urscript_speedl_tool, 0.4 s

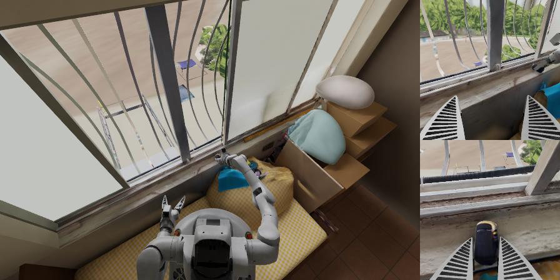R 65 1263 838, -25 78 57, 92 0 40, 44. L -247 1139 449, 3 38 92, 100 -1 -2, 119. Camera 1675, -1 77 64, 100 1 0

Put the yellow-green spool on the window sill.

speedl(in_tool([0.002, 0.003, -0.001, -0.01, 0.01, 0.01]), a=5) # right
rq_move(116) # right
speedl(in_tool([0.000, 0.000, 0.000, 0.00, 0.00, 0.00]), a=5) # left
rq_move(2) # left
